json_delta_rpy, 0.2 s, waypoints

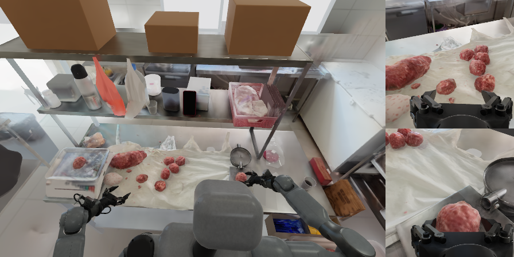R 491 -286 53, 46 55 -70, 77 -64 0, 88. L 303 439 193, 76 -33 -56, -40 -92 -1, 89. Camera -116 35 1145, 70 2 -72, 5 -100 1

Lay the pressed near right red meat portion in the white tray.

{"right": {"position": {"x": 2.7, "y": 2.2, "z": -4.2}, "rotation": {"roll": 0.1, "pitch": 0.0, "yaw": -0.1}, "grip": 1.00}}
